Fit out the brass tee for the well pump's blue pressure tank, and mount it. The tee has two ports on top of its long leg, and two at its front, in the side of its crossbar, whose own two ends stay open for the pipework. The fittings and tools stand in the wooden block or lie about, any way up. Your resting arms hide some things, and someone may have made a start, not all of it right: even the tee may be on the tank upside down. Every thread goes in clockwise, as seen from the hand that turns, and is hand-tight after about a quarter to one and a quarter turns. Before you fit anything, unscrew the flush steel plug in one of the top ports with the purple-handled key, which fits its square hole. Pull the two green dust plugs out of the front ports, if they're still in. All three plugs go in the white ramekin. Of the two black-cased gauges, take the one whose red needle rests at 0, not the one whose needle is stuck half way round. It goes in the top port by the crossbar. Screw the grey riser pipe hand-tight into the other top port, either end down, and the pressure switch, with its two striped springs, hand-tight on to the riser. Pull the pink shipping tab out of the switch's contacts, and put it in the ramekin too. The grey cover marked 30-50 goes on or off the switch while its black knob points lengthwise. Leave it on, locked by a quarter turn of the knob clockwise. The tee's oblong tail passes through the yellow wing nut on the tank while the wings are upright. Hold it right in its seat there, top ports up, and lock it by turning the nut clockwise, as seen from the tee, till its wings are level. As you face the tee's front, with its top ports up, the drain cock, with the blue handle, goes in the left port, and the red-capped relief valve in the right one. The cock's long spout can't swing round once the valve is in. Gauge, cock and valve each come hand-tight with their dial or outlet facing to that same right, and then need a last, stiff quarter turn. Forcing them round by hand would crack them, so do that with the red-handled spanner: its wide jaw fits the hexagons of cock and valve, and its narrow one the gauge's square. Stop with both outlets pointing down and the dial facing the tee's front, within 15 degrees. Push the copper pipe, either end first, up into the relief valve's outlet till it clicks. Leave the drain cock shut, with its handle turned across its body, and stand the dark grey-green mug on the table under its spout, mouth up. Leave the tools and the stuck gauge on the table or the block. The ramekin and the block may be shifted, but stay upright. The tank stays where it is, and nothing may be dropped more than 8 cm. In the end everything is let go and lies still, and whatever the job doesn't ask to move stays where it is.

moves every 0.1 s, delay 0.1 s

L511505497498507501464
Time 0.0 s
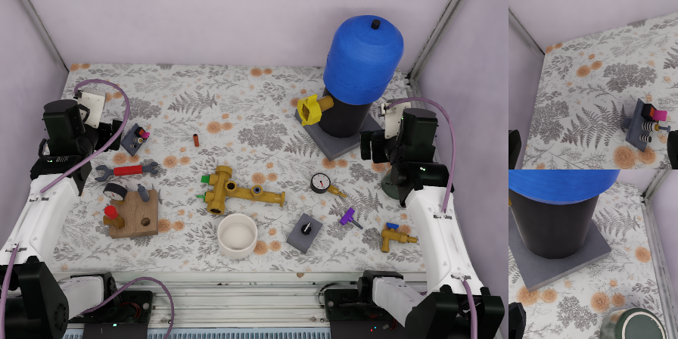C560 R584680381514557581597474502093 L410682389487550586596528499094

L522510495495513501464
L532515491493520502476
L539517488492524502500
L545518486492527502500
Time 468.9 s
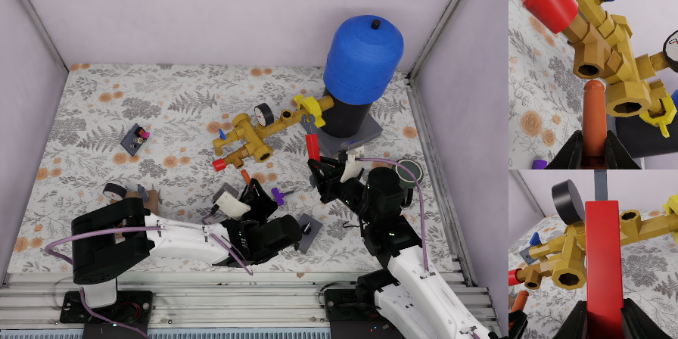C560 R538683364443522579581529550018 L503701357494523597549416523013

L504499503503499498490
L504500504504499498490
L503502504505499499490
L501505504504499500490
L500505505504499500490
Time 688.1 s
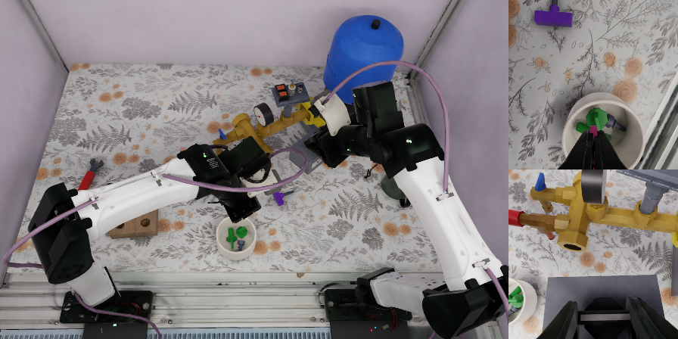C560 R535665367453571551575501567029 L503702341531594512545496411003

R503461518503511499490 L483522486498495514498
R501453525503512499490 L483525483498495514498
R499450531504514499490 L484521486498497513498
R502453531503517498490 L486518492499497511498
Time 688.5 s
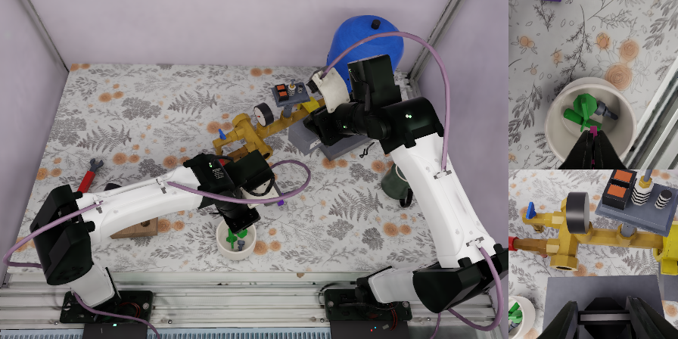C560 R534656374458572555579501561029 L501705336525596510548496412003

R504459527502517498490 L487513498500497509498
R502462528504517499490 L488512500500498509498
R501465528505517500490 L488512500500498509498
R499465529507516501490 L488512499500499509498
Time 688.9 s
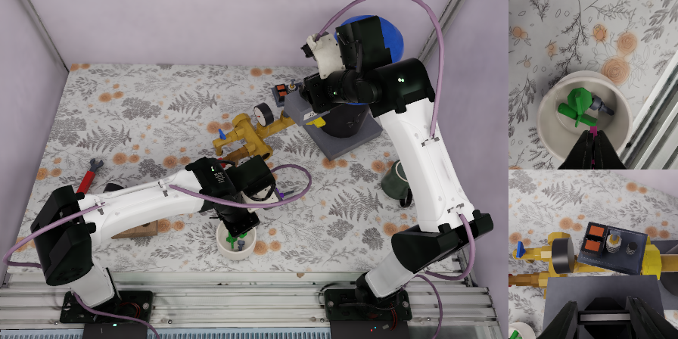C560 R531647385465572560586500550029 L500706335523597509549497413003

R500469523507513501490 L490511499500499507498
R501476520507513501490 L493508499500500505498
R502481517507513501490 L496504499
R500481516508513501490 L499502499
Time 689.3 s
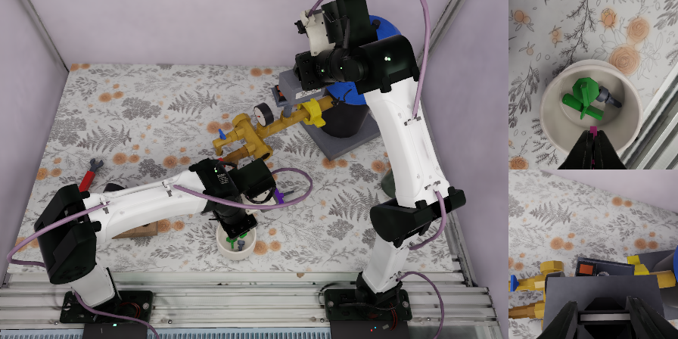C560 R528642393471571564591499541029 L498709335517598510550500413003

R500481516508511502490
R502480513508510502490
R504482510508509501490
R504483507508509501490
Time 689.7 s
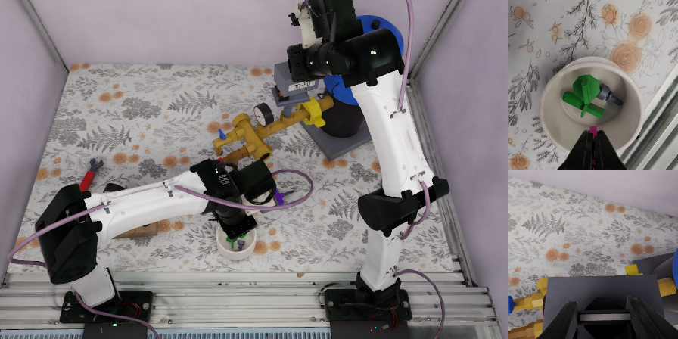C560 R526643398476570567594499534029 L497709334516598510550500413003

R503484506508508501490
R502485508508508501490
R502487511508508501490
R502488512507507501490
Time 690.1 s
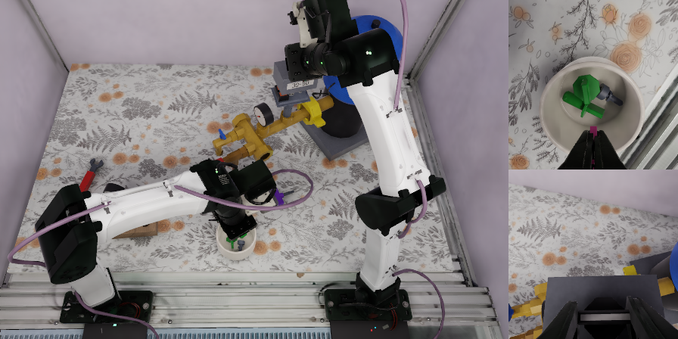C560 R526643399480569569596499530029 L497709334516598510550500413003

R502488510507506501490
R502485507507504501490
R503480504508504502490
R504478503509503502490
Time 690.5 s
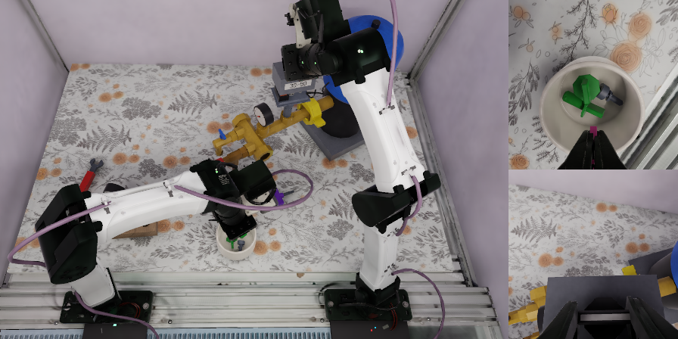C560 R525645401482571569596498527029 L497709334516598510550500413003

R504478503509503502490
R503479503508503502490
R503482500506502502490
R503484498505501502490
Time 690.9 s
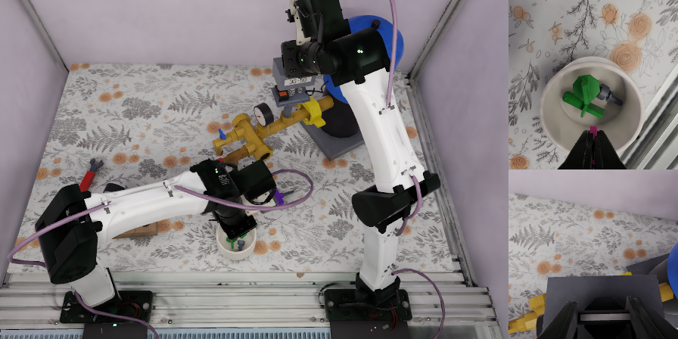C560 R525643402483568572597498525029 L498709334516598510550500413003

R502489498503500501490
R502494497
R502496497
R502497497
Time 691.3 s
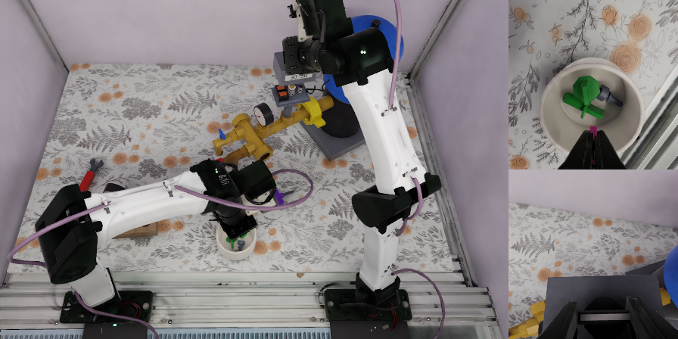C560 R526641402483565574597498524029 L498709335517598510550500413003

R501498497
R501500498
hold
R500502500
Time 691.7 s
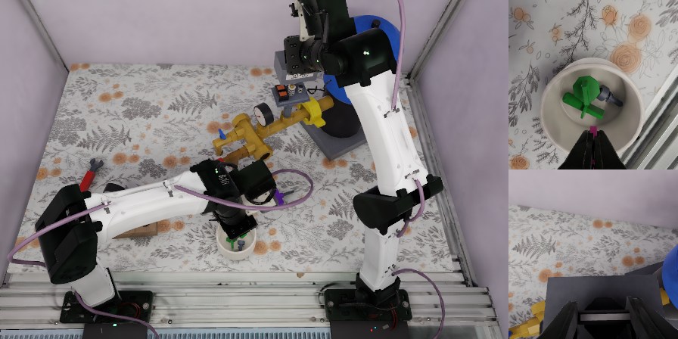C560 R526639402483564575597498524029 L498709335517598510550500413003

R500503500
R500503500
R500504500
R500503500
R500503500
R500503500
R500503500 L504503500501499498498
R499503500 L508507499502499497498
R499503501 L508515498502499497498
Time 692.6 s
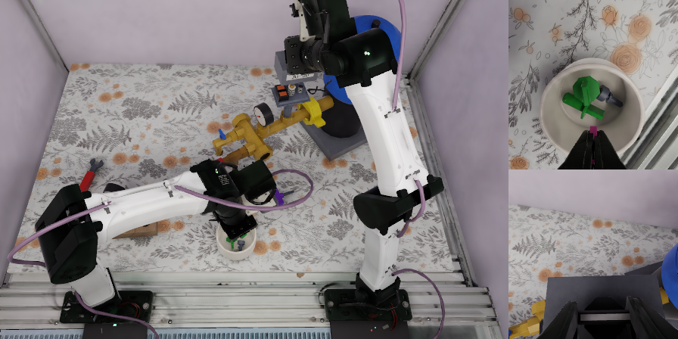C560 R526639402483564575597498524029 L498710334517598510550500413003

R499503501 L508520497502500497498
R499502500 L505525498
R499502501 L503528500501499499498
R500502501 L501526500500499500498
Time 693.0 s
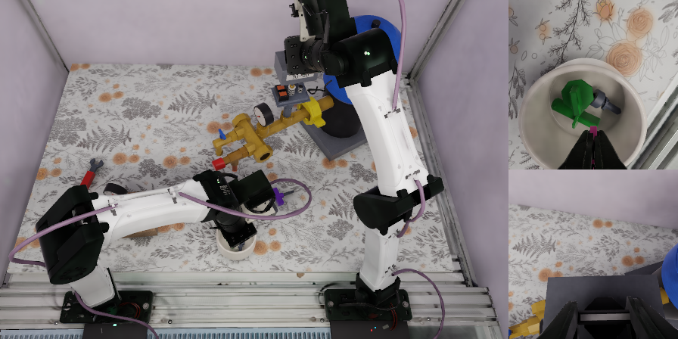C560 R526639401483564575597498524029 L498717333517598510549500413003

R500502501 L500523500500499501498
R500501501 L500514500
L502506501
R500501502 L503501501
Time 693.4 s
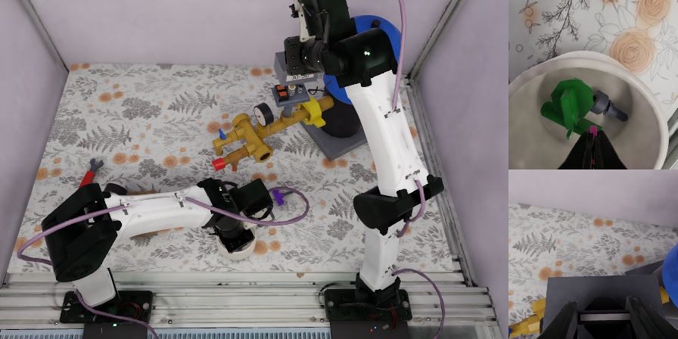C560 R526640401482565574597498524029 L496724332515598509550500413003

L503499502
L502499501501499499514
L501500500500500500512
L501500500500500500510
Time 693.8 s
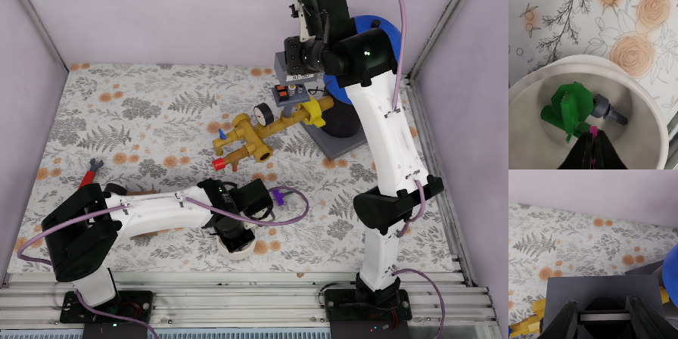C560 R526640401482565574597498524029 L497724332516598509550500413009

hold
hold
hold
L498500499500500501500
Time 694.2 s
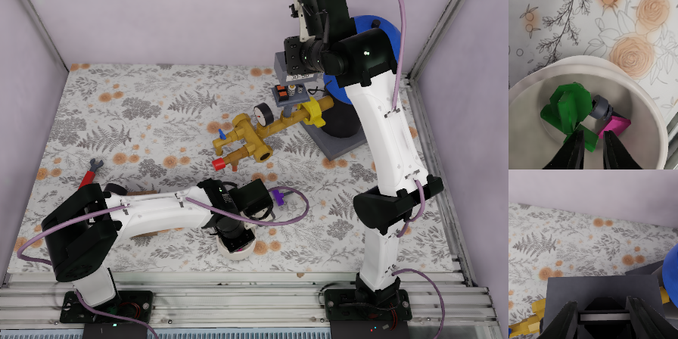C560 R526640401482565574597498524029 L497724332516598509550500413014

L495501498499500503500
L494495497499500503500
L492490496498500504500
L493481496498500503500
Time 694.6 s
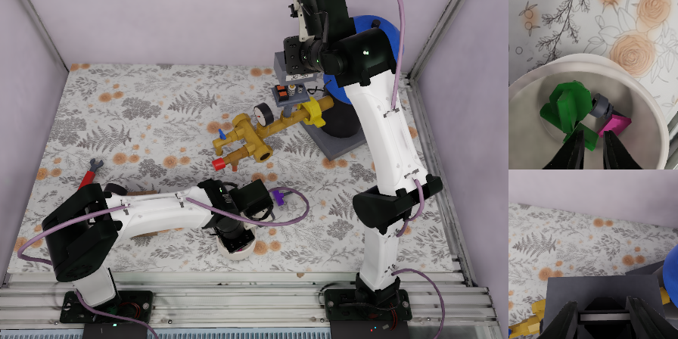C560 R526640402482565574597498524029 L496724332515598509550500413014

L496472498
L503462501
L506457503502500497500
L509454507504500493500
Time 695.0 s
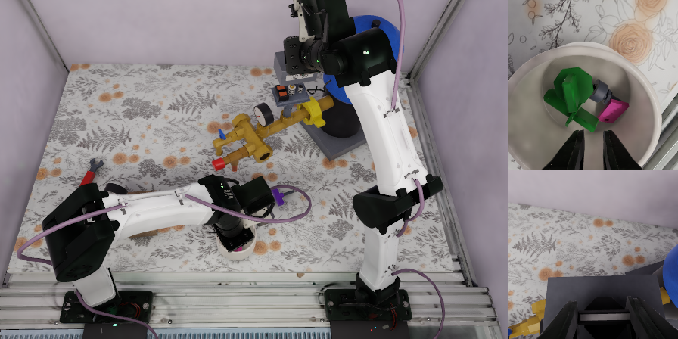C560 R526640402482565574597498524029 L496720332512599507550500413014

L509454510505501490500
L509451516508501485500
L511448522510501480500
L509447528513502476500
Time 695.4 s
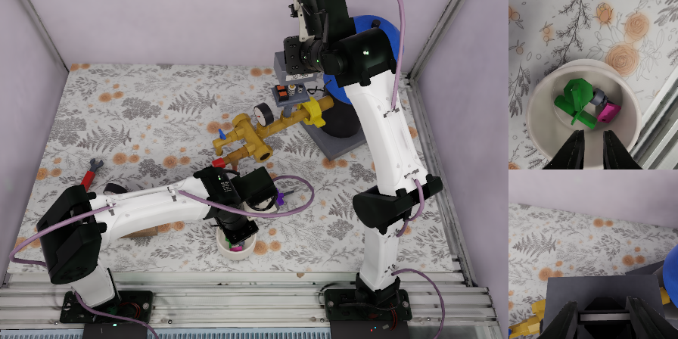C560 R526640402482565574597498524029 L499711333518598511550500413014

L507447534515502473500
L505450535516502472500
L503455532515503472500
L505455531516504471540
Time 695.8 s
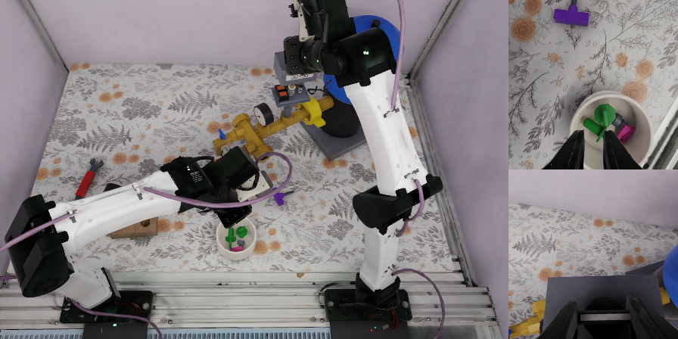C560 R526640402482565574597498524029 L499699343538589524552501414014

L507453532516504470540
L508450532518504470533
L508446532519505469508
L507444532520505469500
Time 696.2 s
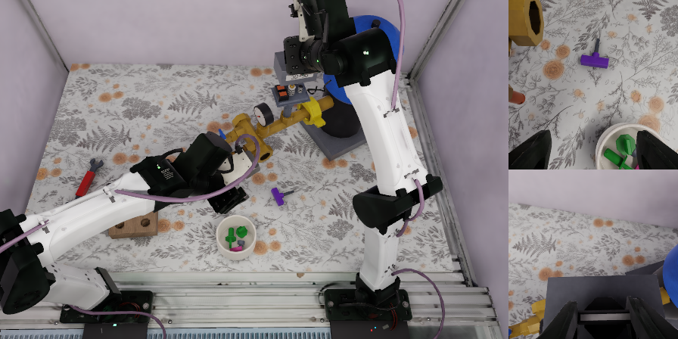C560 R526640402482565574597498524029 L497691352555576535554500416057

L506442531521505469500
L505440531522505469500
L504439529522505469500
L502440528522504470500
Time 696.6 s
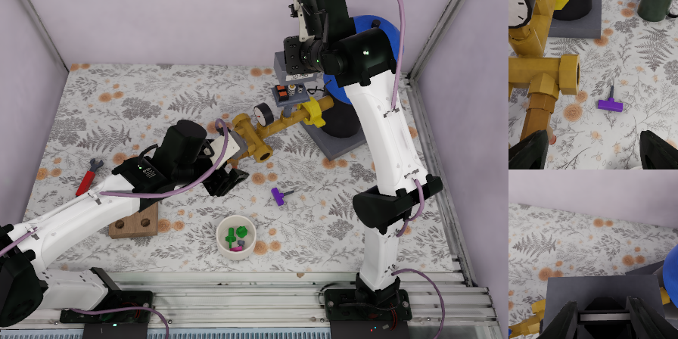C560 R526640402482565574597498524029 L496683361570556545555499416059

L499441527522504471500
L498444525521503472500
L496449523519503474500
L498458517516503480500
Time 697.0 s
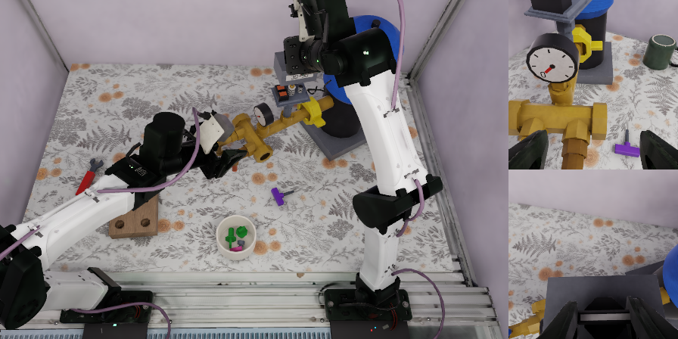C560 R526640402482565574597498524029 L495674370579532552556499417059

L499463517514503481500
L498466518514503481500
L497470517512503483500
L495474513511502485500
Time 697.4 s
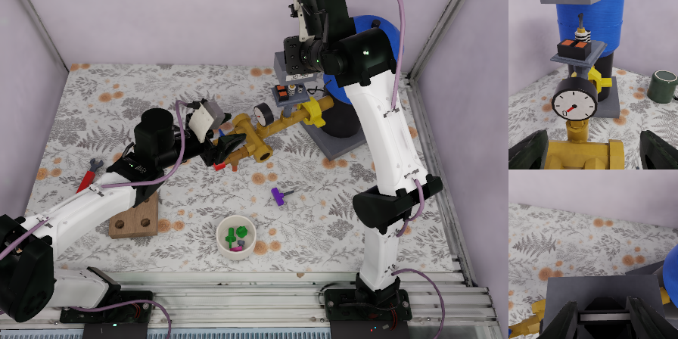C560 R526640402482565574597498524029 L494668377582515555556498417059

L496474508510502488500
L497476504510503490500
L497480503508502493500
L497485501506502495500
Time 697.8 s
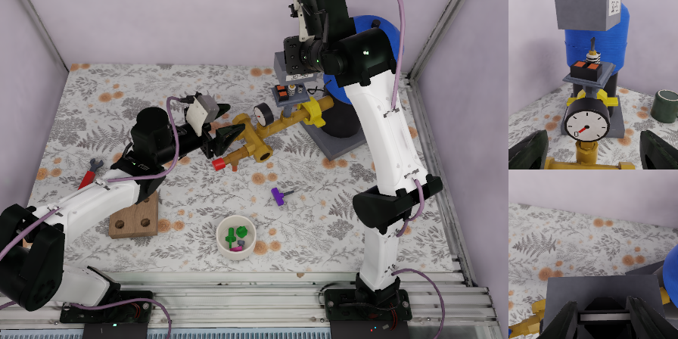C560 R526640402482565574597498524029 L494664380583505556556498417059

L497487500505502496500
L497488499505502497500
L496490499504502497500
L497492500503501498500
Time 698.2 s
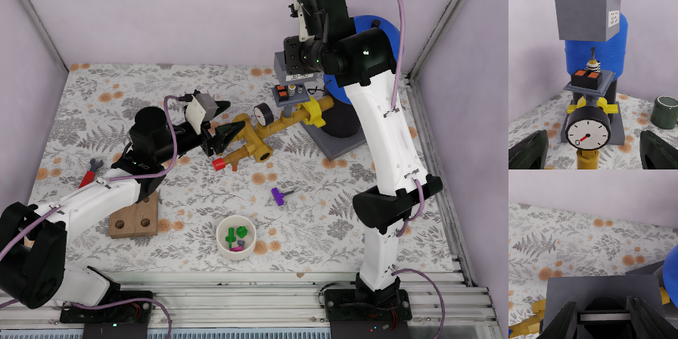C560 R526640402482565574597498524030 L494662380584501555555498416060

L498495499
L500497499
hold
hold
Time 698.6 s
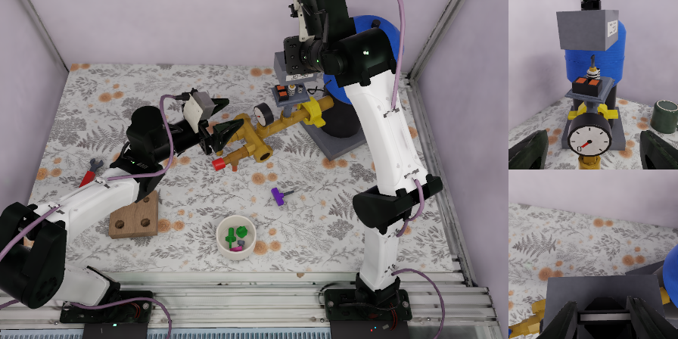C560 R526640402482565574597498524030 L493661380584499554554499416060

hold
R498496503503500501490
R497492506506500502490
R497494505507500503490
R499495503507500502490
R501493499508500503490
